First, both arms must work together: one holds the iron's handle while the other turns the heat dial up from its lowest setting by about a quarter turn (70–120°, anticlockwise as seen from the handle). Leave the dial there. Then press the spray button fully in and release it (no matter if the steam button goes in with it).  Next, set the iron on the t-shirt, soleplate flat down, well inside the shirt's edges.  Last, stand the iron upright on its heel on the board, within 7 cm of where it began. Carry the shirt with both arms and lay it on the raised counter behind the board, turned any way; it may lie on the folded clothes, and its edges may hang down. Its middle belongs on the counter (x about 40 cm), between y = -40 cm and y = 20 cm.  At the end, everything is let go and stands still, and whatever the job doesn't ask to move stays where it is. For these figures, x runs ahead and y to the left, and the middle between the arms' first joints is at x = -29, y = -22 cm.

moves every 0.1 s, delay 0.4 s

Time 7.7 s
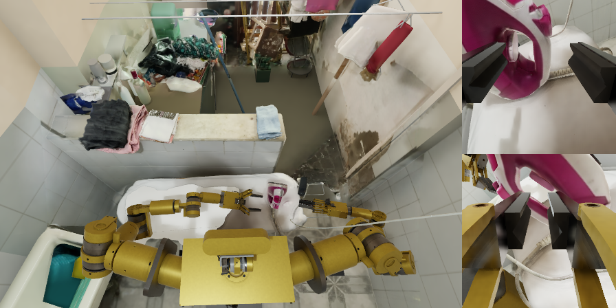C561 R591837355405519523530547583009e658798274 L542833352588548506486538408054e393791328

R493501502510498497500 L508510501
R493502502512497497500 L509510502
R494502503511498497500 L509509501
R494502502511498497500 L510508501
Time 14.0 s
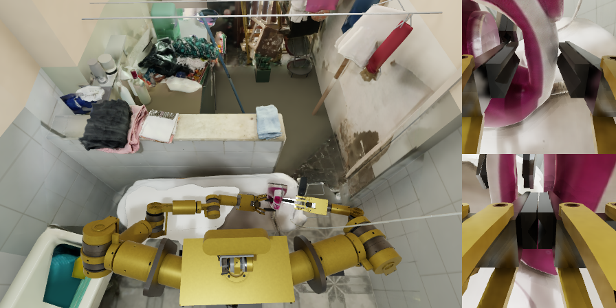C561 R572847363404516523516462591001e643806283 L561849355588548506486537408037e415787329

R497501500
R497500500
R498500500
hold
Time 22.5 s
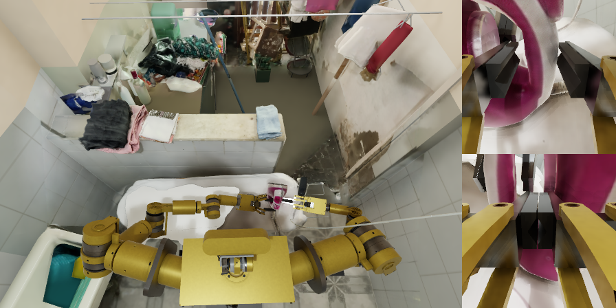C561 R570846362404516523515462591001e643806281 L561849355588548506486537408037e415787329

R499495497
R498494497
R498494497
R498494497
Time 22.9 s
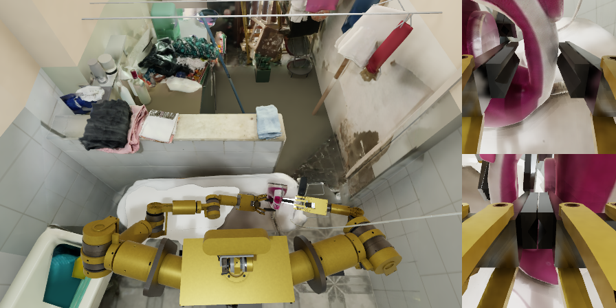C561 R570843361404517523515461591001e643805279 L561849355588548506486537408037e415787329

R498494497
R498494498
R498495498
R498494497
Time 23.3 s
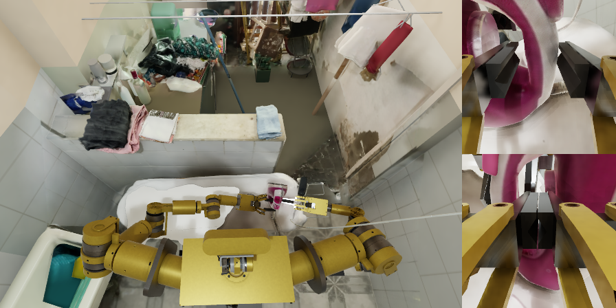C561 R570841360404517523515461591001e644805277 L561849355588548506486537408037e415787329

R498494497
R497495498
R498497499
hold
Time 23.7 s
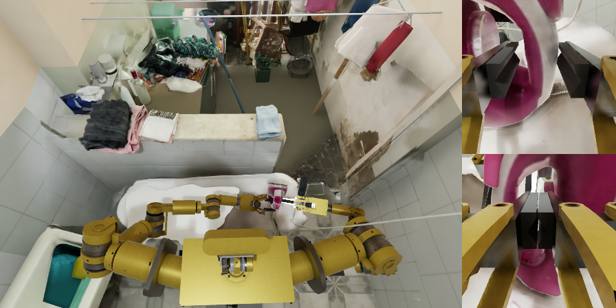C561 R569838359404517523515461591001e643805275 L561849355588548506486537408037e415787329

hold
hold
hold
hold
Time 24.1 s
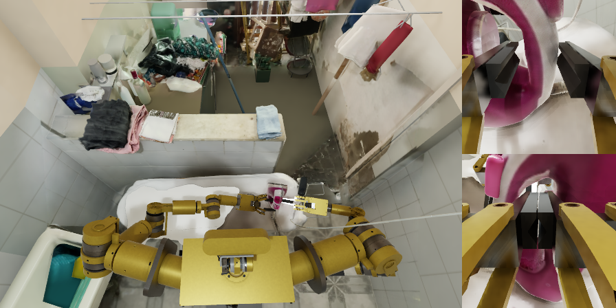C561 R568837359404517523515461591001e643805274 L561849355588548506486537408037e415787329

hold
hold
hold
hold
hold
hold
R499500500
R498501501
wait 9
R504503500
R507506501500501500500
R506505502
R503506502
R502508503
R502507503
R501504502
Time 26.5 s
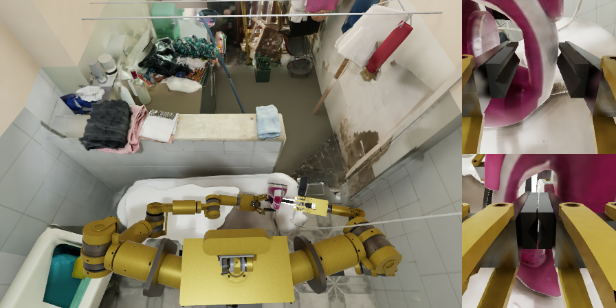C561 R570839359404516524517462591001e643805275 L561849355588548506486537408037e415787329

R501504502
R501506502
R501506503
R501505502
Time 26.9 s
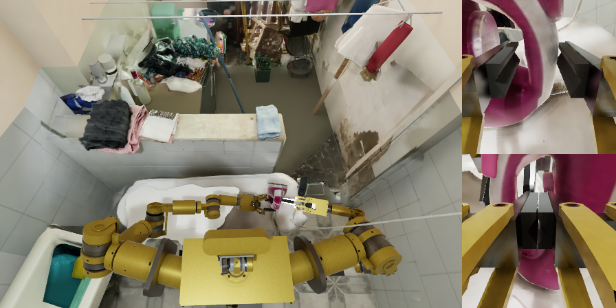C561 R570841361404516525517462591001e643805277 L561849355588548506486537408037e415787329

R501503502
R500503502
R500503502
R500503502
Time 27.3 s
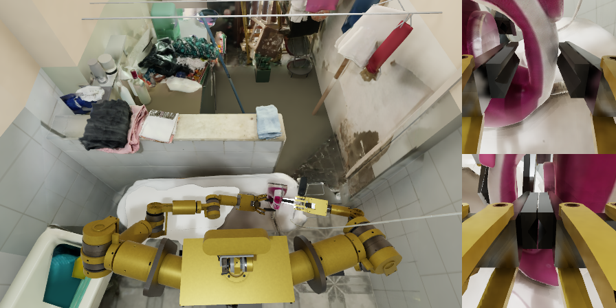C561 R570844361404516525517462591001e643806278 L561849355588548506486537408037e415787329

R500503502
R499503501
R499502501
R500502501
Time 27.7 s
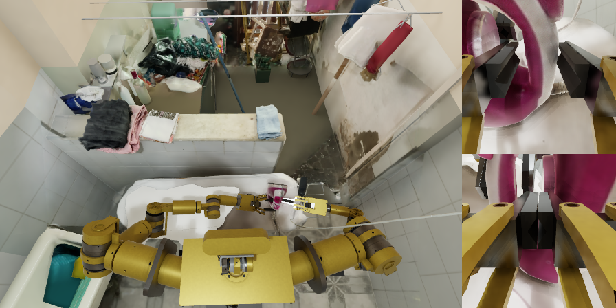C561 R570845362404516525517462591001e643806279 L561849355588548506486537408037e415787329

R500502501
R499502502
R499501501
R498500501
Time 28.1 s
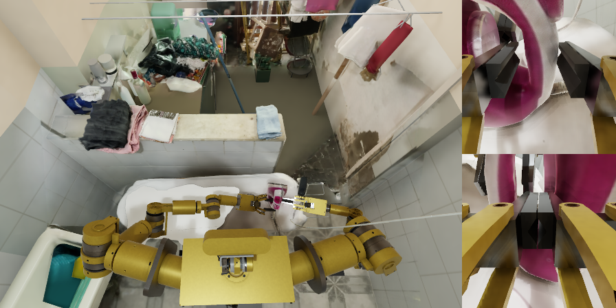C561 R570846363404516525517462591001e642806280 L561849355588548506486537408037e415787329

R498501501
R498501501
R498501501
R498501501
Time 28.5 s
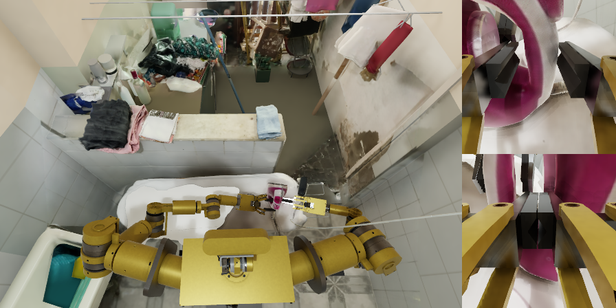C561 R570847363404516524517462591001e642806281 L561849355588548506486537408037e415787329

R498500501
R500500500500500500505
R500500500500500500505
R498503498
hold
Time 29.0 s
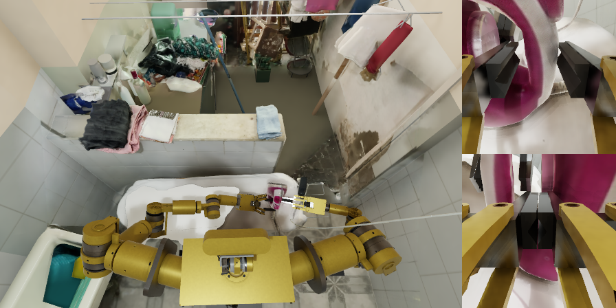C561 R570847363404516525517462591001e642806281 L561849355588548506486537408037e415787329

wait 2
R500498499
R500496497
R500495497
R500495497
R499495496
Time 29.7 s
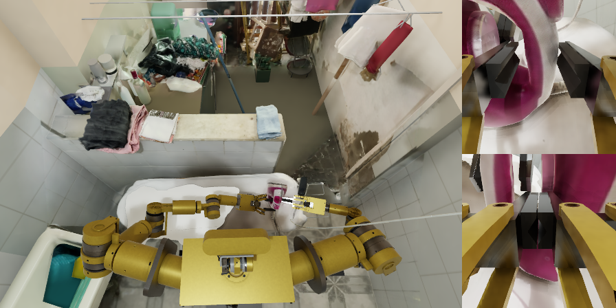C561 R570847364405517525517461591001e642806281 L561849355588548506486537408037e415787329

R498495496
R498495497500500500496
R498495497
R498495497
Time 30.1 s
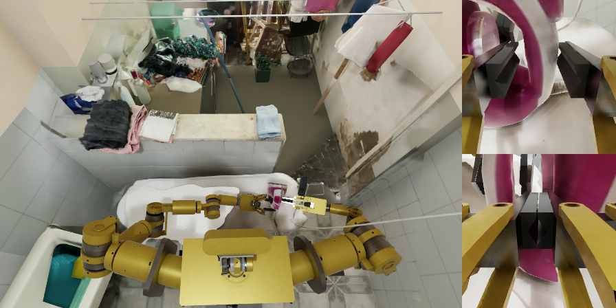C561 R570845363405517525517462591001e642806279 L561849355588548506486537408037e415787329

R498495497
R498495497
R498495497
R498495497
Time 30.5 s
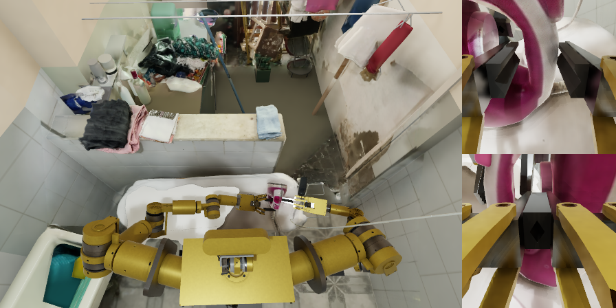C561 R569843362405517525517461591000e643806277 L561849355588548506486537408037e415787329

R498495497
R498495498
R498495497
R498495497
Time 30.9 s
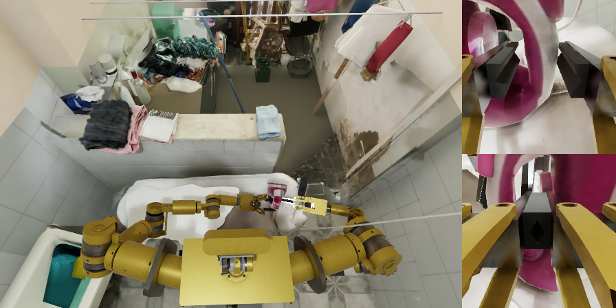C561 R569841361405517525517461591000e643805275 L561849355588548506486537408037e415787329

R498495497
R499497499
hold
hold
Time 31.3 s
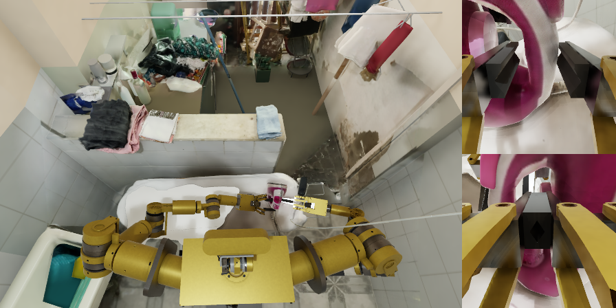C561 R568838360405517525517461591000e643805274 L561849355588548506486537408037e415787329

hold
hold
hold
hold
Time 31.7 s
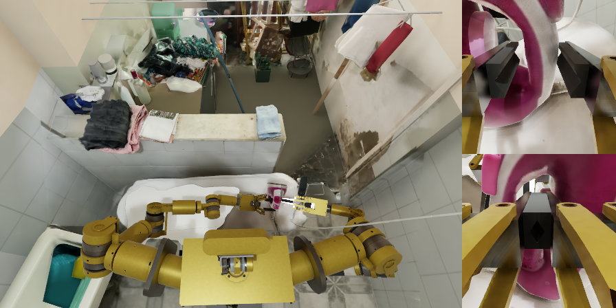C561 R568837359404516525517463591000e643805273 L561849355588548506486537408037e415787329

R501500500
R502499500
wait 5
R504500496495501502500
R509500493489502504500
R507502491486503504500
R504502490485503505500
R500501489485503506500
R498501490484503505500
R498502490484503505500
R498501490485503505500
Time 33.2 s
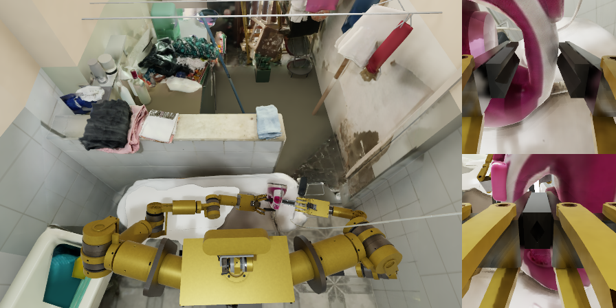C561 R571837356404515525523485596000e644804270 L561849355588548506486537408037e415787329

R498501490484503506500
R498501490484503506500
R498501491484503505500
R498502490485503505500
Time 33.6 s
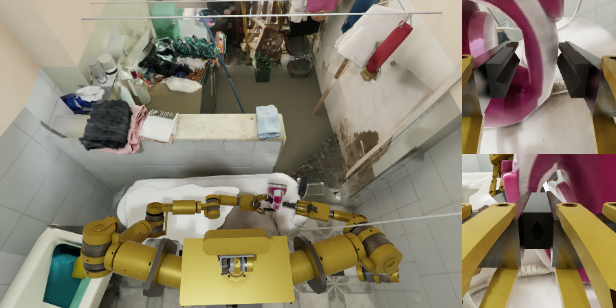C561 R570838352404514526527508596000e644803267 L561849355588548506486537408037e415787329

R497501490485503505500
R497501490484504505500
R498501490484503506500
R498502490484503506500
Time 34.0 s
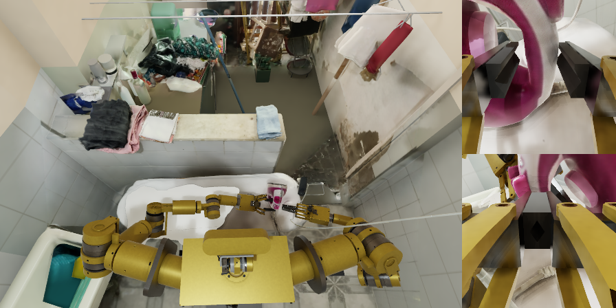C561 R569838348405513527530533589000e643802262 L561849355588548506486537408037e415787329

R497502491484503505500
R496500491484503505500
R494500493485503505500
R492500495486503505500
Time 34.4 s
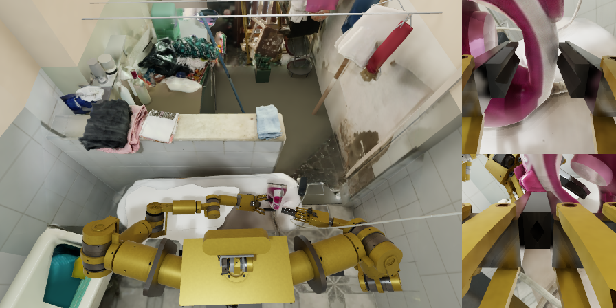C561 R568839344405513529530560574000e643801257 L561849355588548506486537408037e415787329

R494500497491502503500
R494500499494501502500
R493499500494501503500
R493499500494502503500
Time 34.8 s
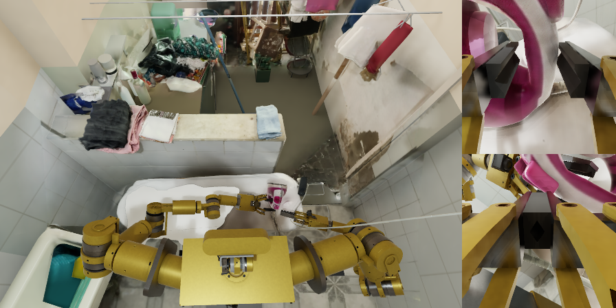C561 R566839342406513530529576559000e642800254 L561849355588548506486537408037e415787329

R494499500495502502500
R494499501496501501500
R495500501496500501500
R496499500497500501500
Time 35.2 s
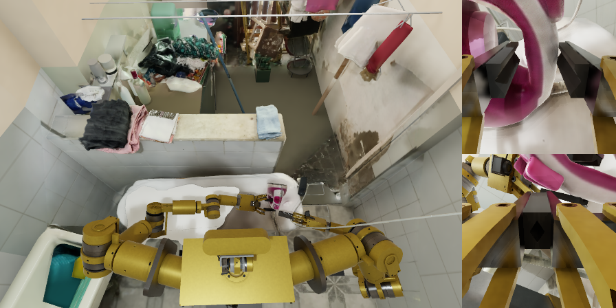C561 R564838342406512531527582550000e641800253 L561849355588548506486537408037e415787329

R496499501497501501500
R496500501497501501500
R496500500498500501500
R498499500498500501500
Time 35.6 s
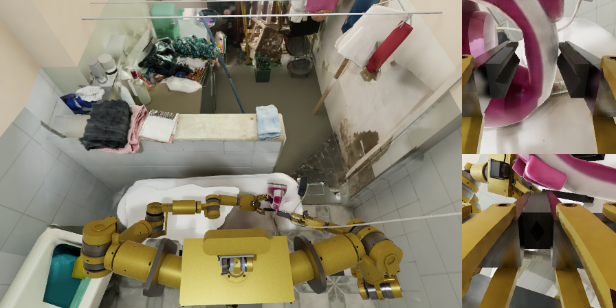C561 R562838342406513531526585545000e640800252 L561849355588548506486537408037e415787329

R498499501
R497500500499501501500
R497500500498501501500
R498500500
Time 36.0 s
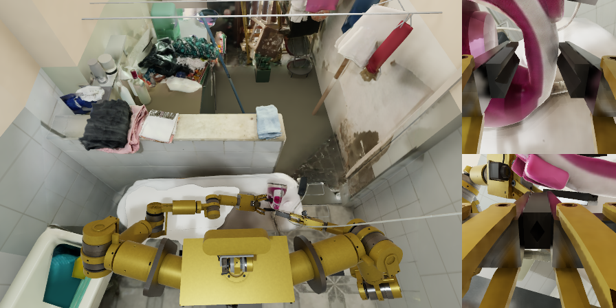C561 R560838342406513532525588541000e639800251 L561849355588548506486537408037e415787329

R498499500498500501500
R497499501
R498500501498500500500
R498500501
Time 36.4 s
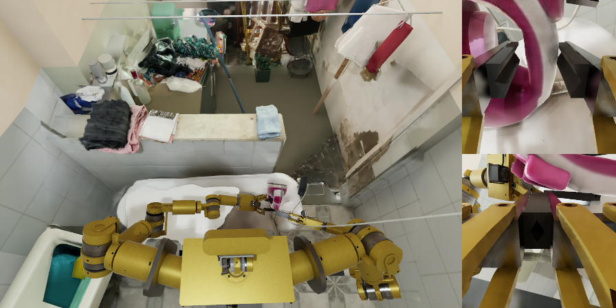C561 R559838342406512532525588539000e638800251 L561849355588548506486537408037e415787329

R497499500499500501500
R497499500498501501500
R498500501
hold
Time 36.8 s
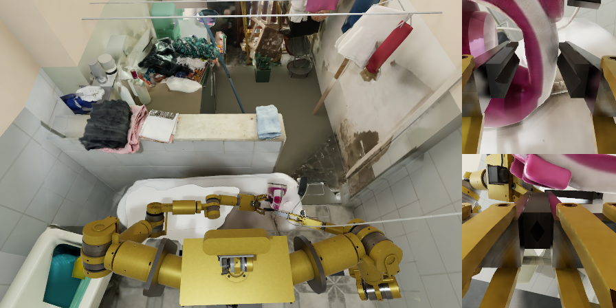C561 R558838342406513532524590536000e638800251 L561849355588548506486537408037e415787329

hold
hold
hold
hold
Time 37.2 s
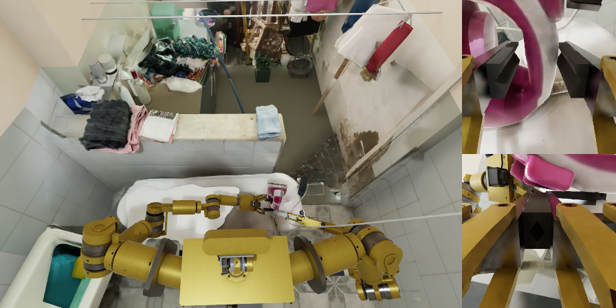C561 R557838343406512532524591535000e638800251 L561849355588548506486537408037e415787329

R500500501
R500499502
hold
R500500502
R500500503
R501500503
R501500502
R501500503
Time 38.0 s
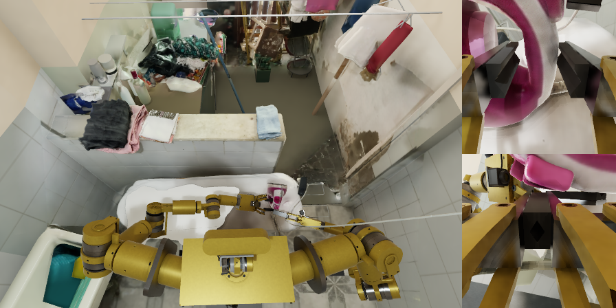C561 R557837343406512533524591534000e638800251 L561849355588548506486537408037e415787329

R500500503
R500500503
R501500502
R501499503
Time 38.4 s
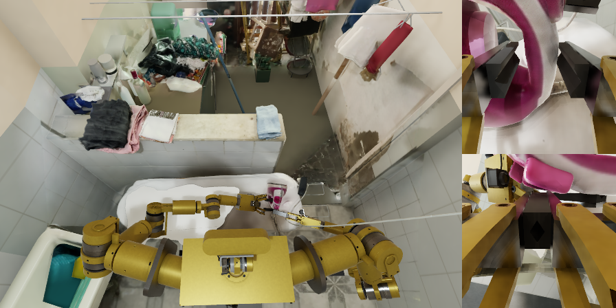C561 R557838344406512532524591534000e638800252 L561849355588548506486537408037e415787329

R501500503
R501500503
R501500503
R501500503
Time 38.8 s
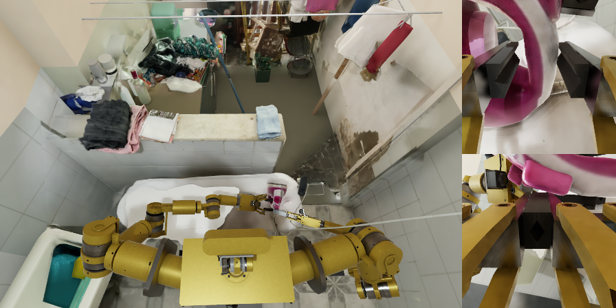C561 R557838344406513532524591534000e638801252 L561849355588548506486537408037e415787329

R501500503
R501499503
R500500500
R500500500
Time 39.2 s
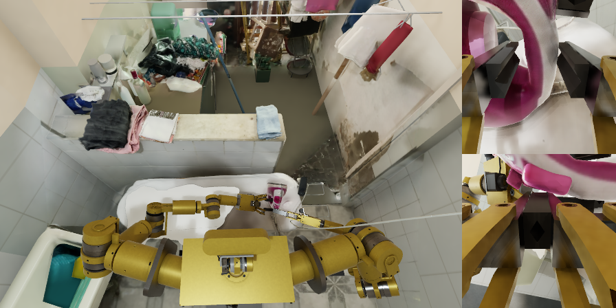C561 R557838345406513532524591534000e638801253 L561849355588548506487537408037e415787329

hold
hold
hold
R506494492498494501500
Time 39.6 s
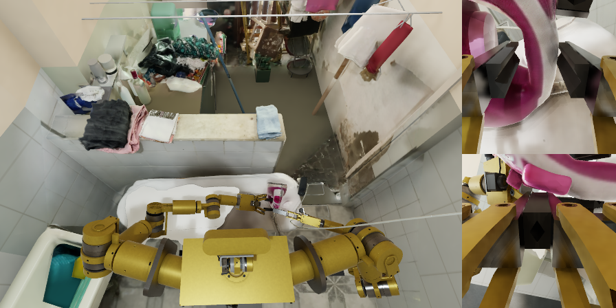C561 R557838345406513532524591534000e639801254 L561849355588548506487536408037e415787329

R512487483497489502500
R518486488498485502500
R521486493497483502500
R523486497497483501500
R523486497497483502500
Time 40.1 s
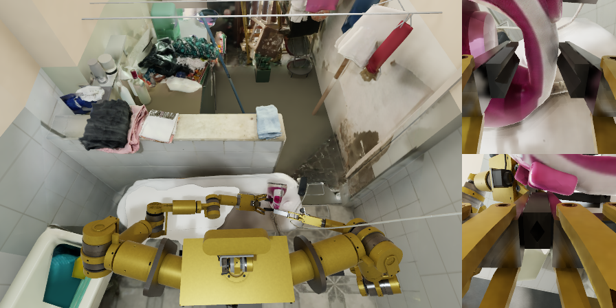C561 R560834341403511521518593533000e645800261 L561849355588548506486537408037e415787329

R522484498496483502500
R522482500496484501500
R521478505496484499514
R519473509496484498506
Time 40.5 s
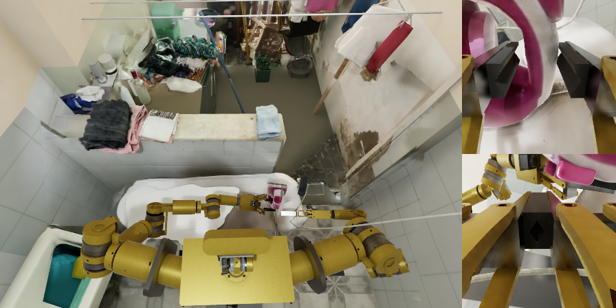C561 R568828338400508498507595531000e655799277 L561849355588548506486537408037e415787329

R509466522496489492508
R501462534496495487500
R496461535498498485511
R492463537498501484509
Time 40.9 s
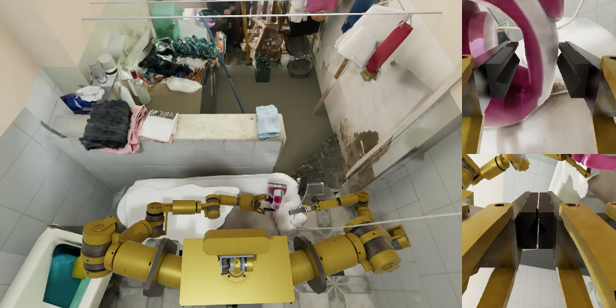C561 R577817339404508471501598522006e662793301 L561849355588548506486537408037e415787329

R491463536499501484513
R491462537499501484509
R491460539499501484513
R490459538499501484509
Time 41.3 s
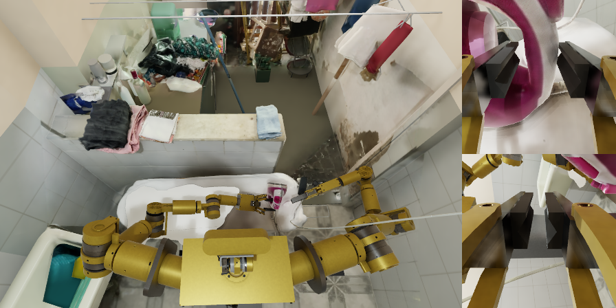C561 R574803352408524469521597515015e666785317 L561849355588548506486537408037e415787329

R489457539499501485512
R489456541499501485508
R487454540499501486513
R486453539499501486509
